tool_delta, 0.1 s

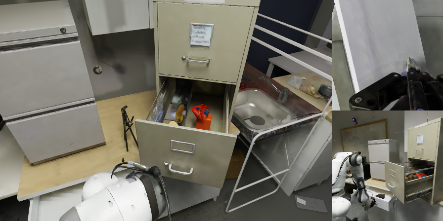R -201 1033 467, 3 59 81, -4 81 -59, 0. Camera 929, 0 63 78, 100 1 0

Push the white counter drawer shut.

R456443582504498497500
